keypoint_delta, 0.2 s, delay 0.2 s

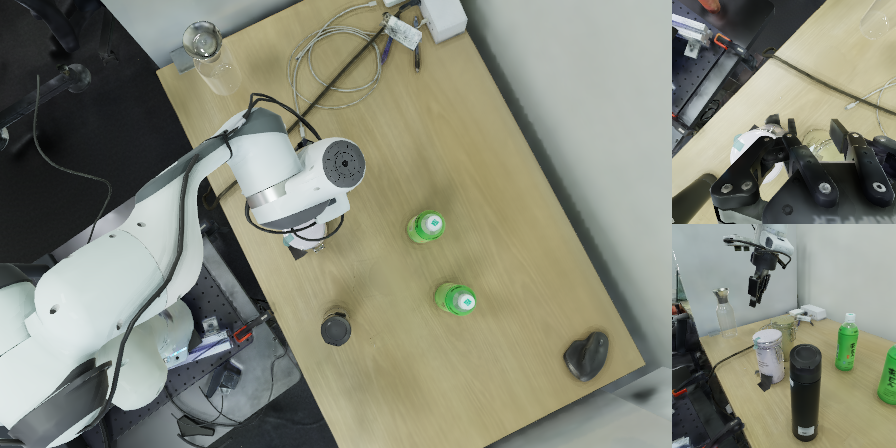R -102 1108 179, -34 94 9, 32 2 95, 44. Camera 1361, 0 100 8, 100 0 0

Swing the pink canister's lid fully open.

R530510422471489536504487533
